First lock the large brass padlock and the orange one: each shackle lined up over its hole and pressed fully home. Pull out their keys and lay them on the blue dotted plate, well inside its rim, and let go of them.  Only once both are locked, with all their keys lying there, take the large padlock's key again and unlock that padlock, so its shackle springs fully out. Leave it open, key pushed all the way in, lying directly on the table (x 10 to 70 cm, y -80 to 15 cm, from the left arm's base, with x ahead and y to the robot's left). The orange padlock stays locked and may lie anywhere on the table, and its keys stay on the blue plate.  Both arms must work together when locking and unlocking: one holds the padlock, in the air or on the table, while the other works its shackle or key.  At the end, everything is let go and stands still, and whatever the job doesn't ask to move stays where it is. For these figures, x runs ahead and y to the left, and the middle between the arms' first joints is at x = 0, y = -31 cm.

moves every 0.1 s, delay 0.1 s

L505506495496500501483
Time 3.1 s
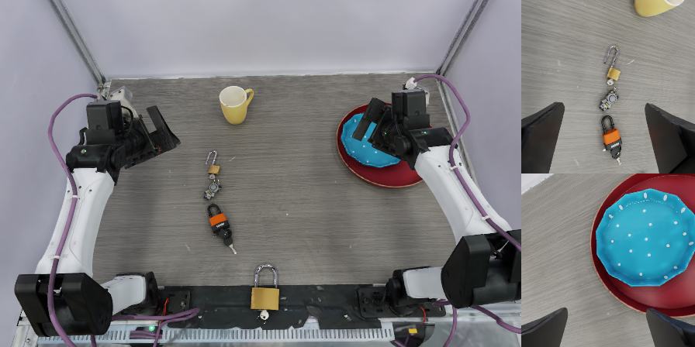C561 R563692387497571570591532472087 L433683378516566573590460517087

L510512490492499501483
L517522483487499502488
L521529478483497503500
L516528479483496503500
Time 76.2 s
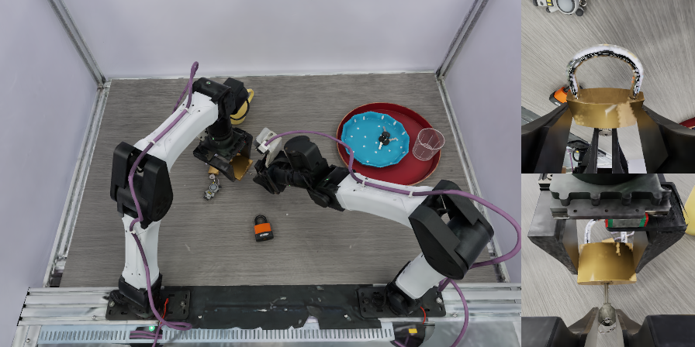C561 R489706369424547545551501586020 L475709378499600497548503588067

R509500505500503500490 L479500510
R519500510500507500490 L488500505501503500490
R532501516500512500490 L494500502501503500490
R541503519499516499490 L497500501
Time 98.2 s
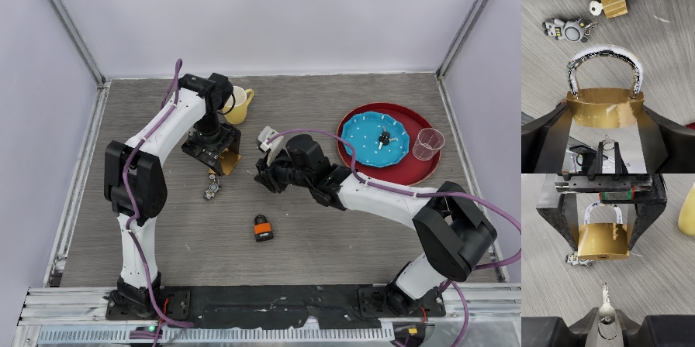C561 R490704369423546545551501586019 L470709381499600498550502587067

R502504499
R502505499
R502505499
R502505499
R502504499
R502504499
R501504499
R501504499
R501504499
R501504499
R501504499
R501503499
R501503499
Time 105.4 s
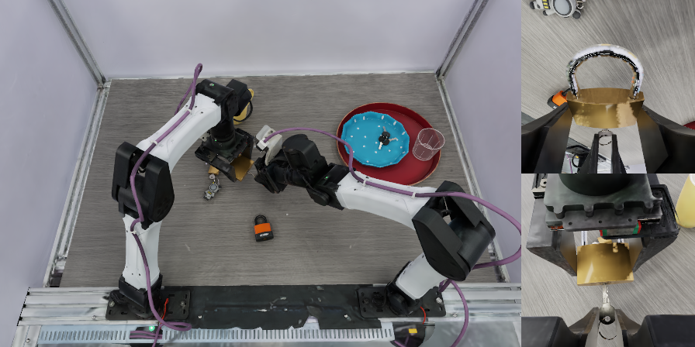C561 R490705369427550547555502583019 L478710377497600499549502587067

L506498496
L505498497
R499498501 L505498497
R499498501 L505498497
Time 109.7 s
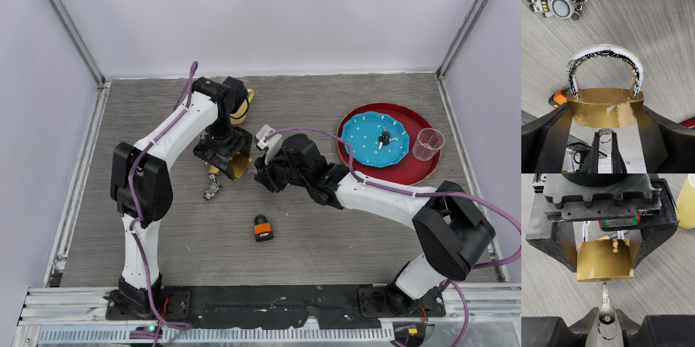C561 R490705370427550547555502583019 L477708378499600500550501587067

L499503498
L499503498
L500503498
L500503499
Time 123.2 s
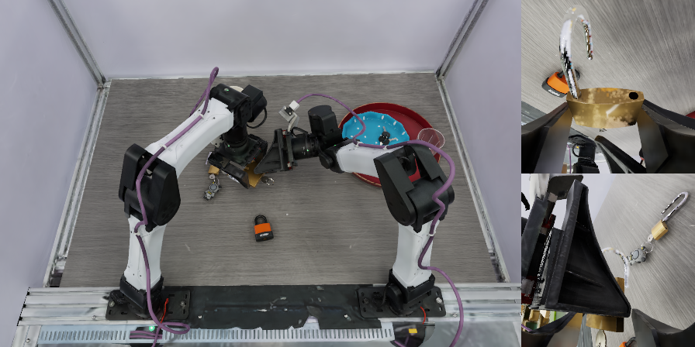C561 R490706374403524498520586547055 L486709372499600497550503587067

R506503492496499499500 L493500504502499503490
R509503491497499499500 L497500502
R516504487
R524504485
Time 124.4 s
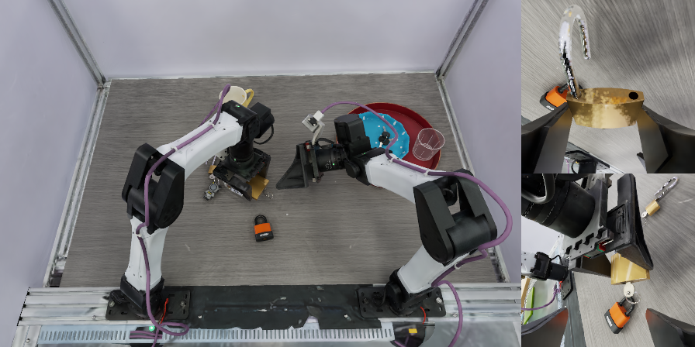C561 R508703362406534506530572562086 L490720368497600497549505587067

R538503484522505486500 L528521515500499495490
R528504490517504489500 L526524517498500496490
R518509495510503491500 L527522520499500496490
R510514499503502494500 L525518519500500496490
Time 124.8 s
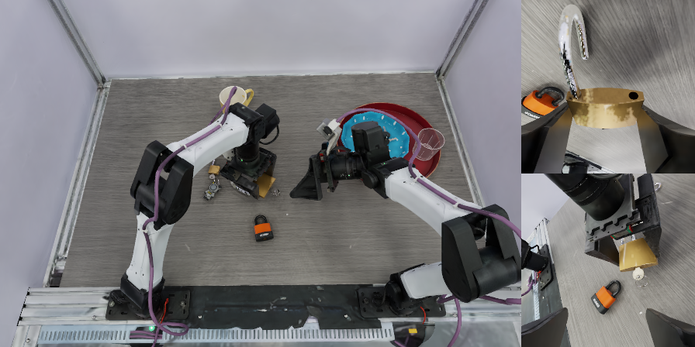C561 R515700358409539516538556574086 L494725373498600497548504588067

R507516500500502495500 L522519517500501496490
R506514500499501496500 L518522514498501497490
R505512500500501497500 L514523512498501497490
R504510500499501497500 L511519512499500497490
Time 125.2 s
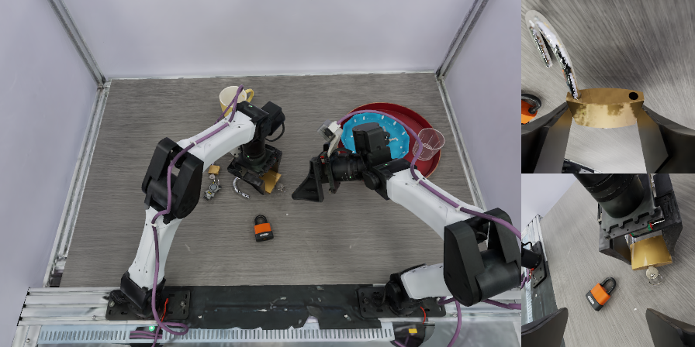C561 R516702358411542517539554574086 L497730377498600497548503588067

R503508500 L508516512499500496490
R501504501 L506512513500500496490
R500502501 L505512513500501496490
L504512511500501496490
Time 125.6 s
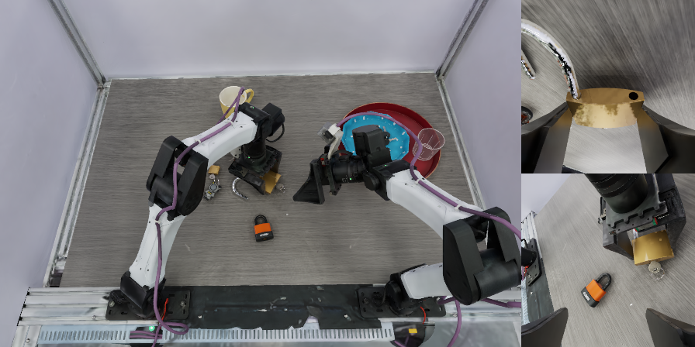C561 R517704358412544517541554573086 L496732379498600497546504589067

L504512510500502496490
L506510508500502496490
L507510506499502497490
L507510503499502497521
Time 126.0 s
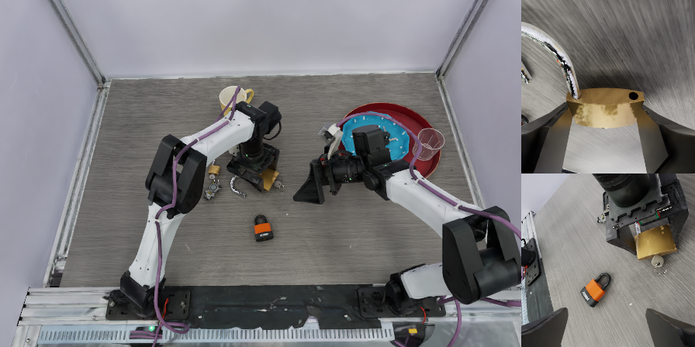C561 R517704358412544517541554573086 L495733381499600498546502589067

L508510502498502497521
L508508502499502497520
L508508503499502497500
L506510502
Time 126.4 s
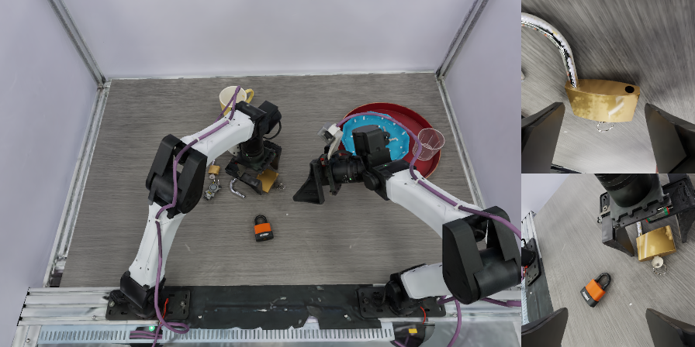C561 R517704358412544517541554573086 L496733382501600498547501588086

L503510500
L501509499
L500504499
hold
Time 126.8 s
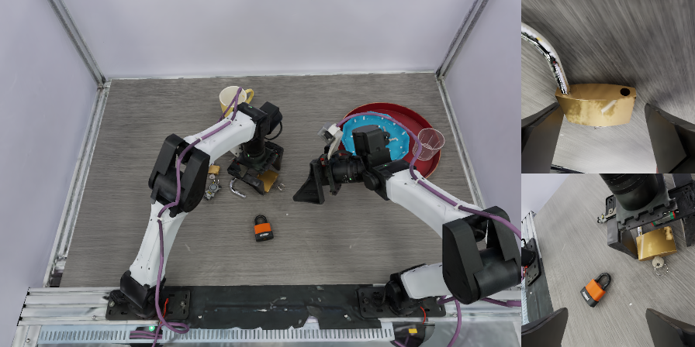C561 R517704358412544517541554573086 L497735382502600497548502588086

L499494499
L499487499
L499476499
L498469498
L497467497
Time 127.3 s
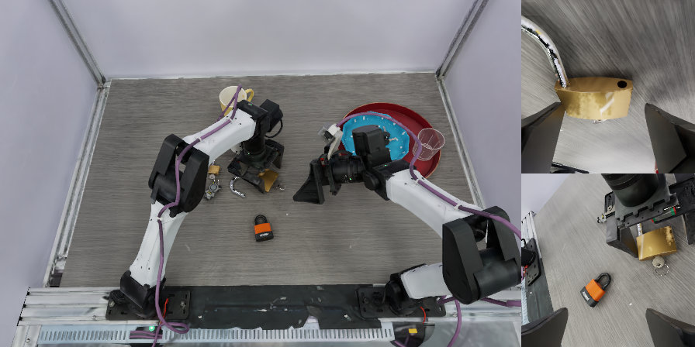C561 R517704358412544517541554573086 L498731383503600498548501587086

L497475496
L495478494
L495479493
L495478495
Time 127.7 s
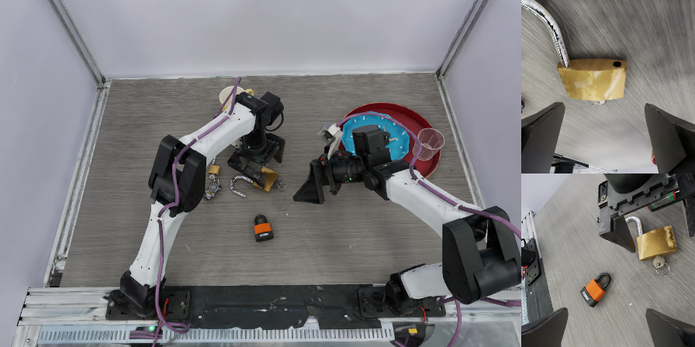C561 R517704358412544517541554573086 L498726383502600497548501587086

L496479495
L496480495
L496481495
L496481495
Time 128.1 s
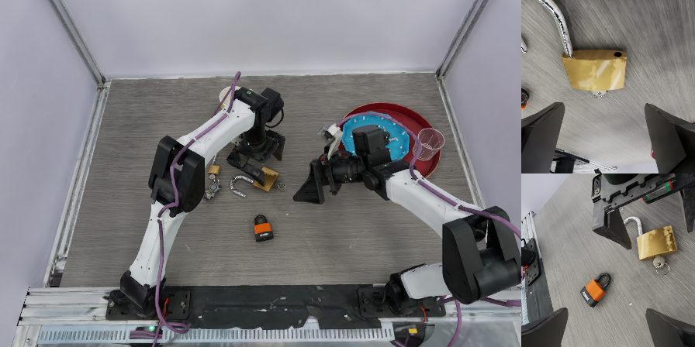C561 R517704358412544517541554573086 L498722383502600497548501587086

L497482496
L496487495
L496489495
L496492495
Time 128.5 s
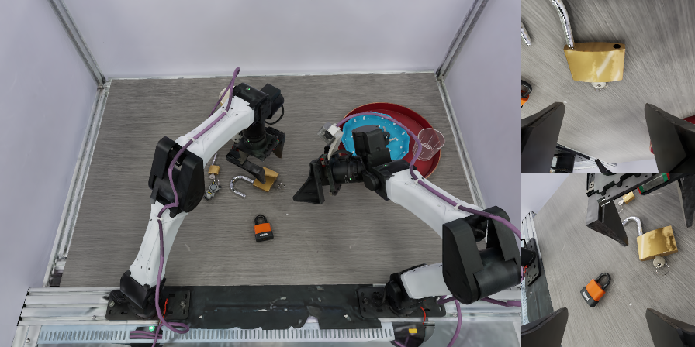C561 R517704358412544517541554573086 L498720383502600497548501587086

L496492496
L497492496
L497492497
L498492497
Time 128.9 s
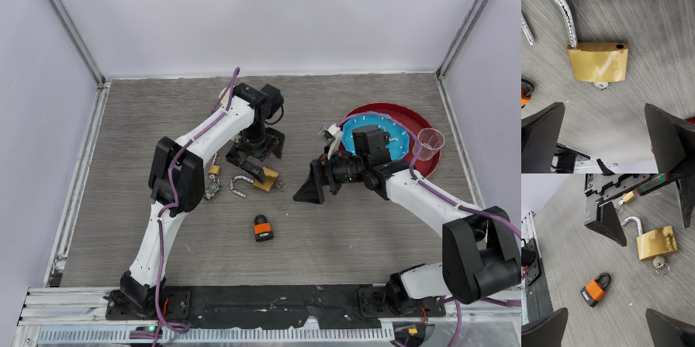C561 R517704358412544517541554573086 L497720382502600496548503587086

L499493499
L499494499
L500494500
L500494501
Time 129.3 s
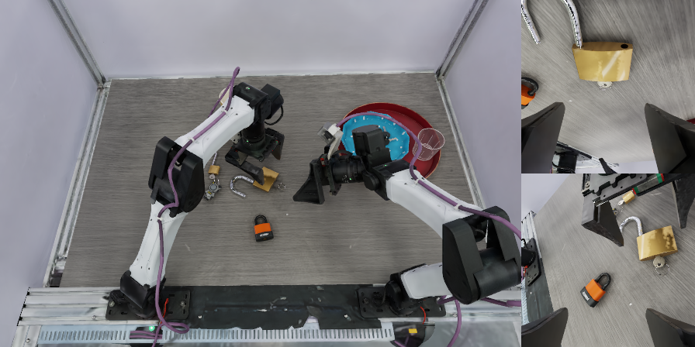C561 R517704358412544517541554573086 L497719382501600495548504587086

L500495501
L500495501
L500495501
L500495501
L500497501
hold
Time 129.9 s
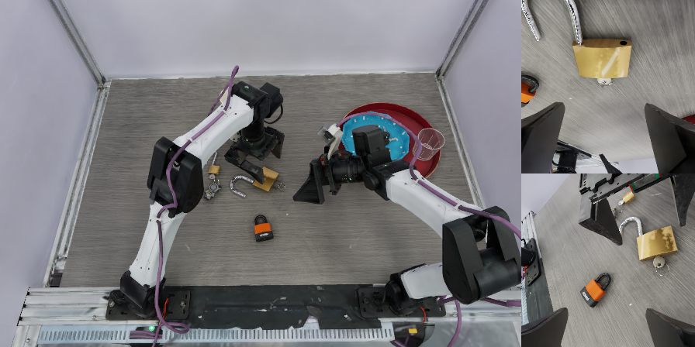C561 R517704358412544517541554573086 L497718382502600497548502587086

L500502501
L500503500
L500503501
L500502500
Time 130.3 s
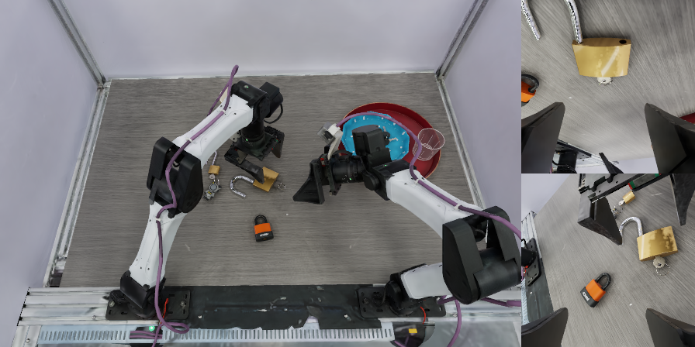C561 R517704358412544517541554573086 L497717382502600497548502587086

L500502500
L500502500
L500502500
L500502500
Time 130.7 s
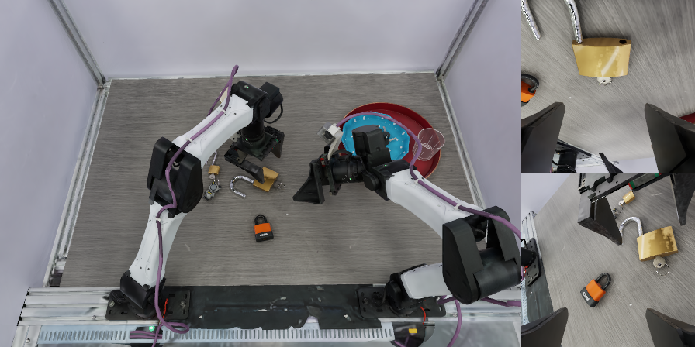C561 R517704358412544517541554573086 L497717382502600497548502587086

L500502500
L500502500
L500502500
L500502500
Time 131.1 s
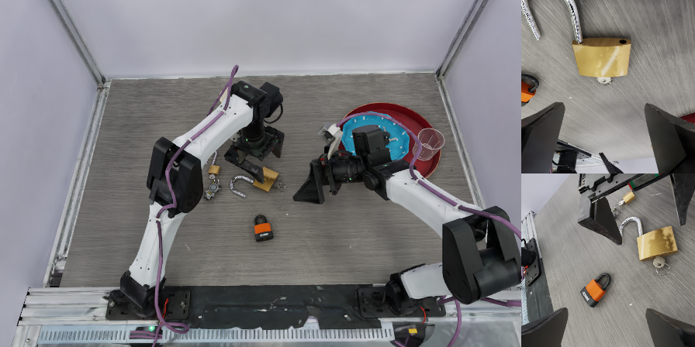C561 R517704358412544517541554573086 L497717382502600497548502587086

L500502500
L500502500
done
